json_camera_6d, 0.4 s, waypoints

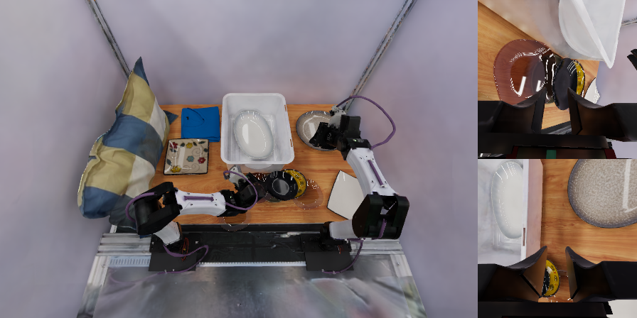R 330 -78 950, -24 -30 92, 96 9 28, 35. L 92 112 937, 32 -42 85, 63 -57 -52, 35. Camera 963, 1 -51 -86
{"right": {"position": [0.330, -0.078, 0.950], "rotation": [0.169, -0.949, -0.266, 0.957, 0.094, 0.276], "gripper": 0.035}, "left": {"position": [0.092, 0.112, 0.937], "rotation": [-0.704, -0.706, -0.080, 0.632, -0.572, -0.523], "gripper": 0.035}}

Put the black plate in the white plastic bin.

{"right": {"position": [0.331, -0.080, 0.950], "rotation": [0.163, -0.947, -0.278, 0.959, 0.086, 0.271], "gripper": 0.036}, "left": {"position": [0.114, 0.124, 0.959], "rotation": [-0.726, -0.685, -0.066, 0.596, -0.577, -0.558], "gripper": 0.034}}
